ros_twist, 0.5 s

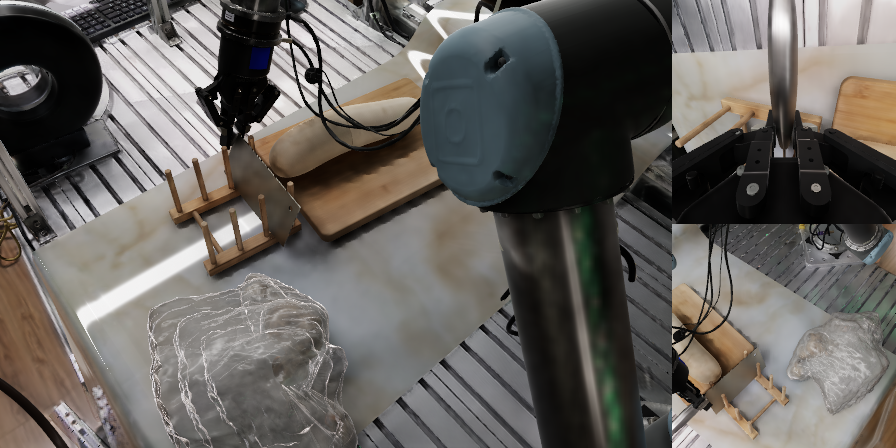R 717 84 78, -10 37 -92, -10 -93 -36, 17. Camera 138 395 709, 44 -41 -80, -65 -76 3

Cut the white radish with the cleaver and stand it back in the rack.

twist: {linear: {x: 0.000, y: -0.001, z: 0.001}, angular: {x: 0.01, y: -0.01, z: 0.00}}
gripper: {position: 0.000}
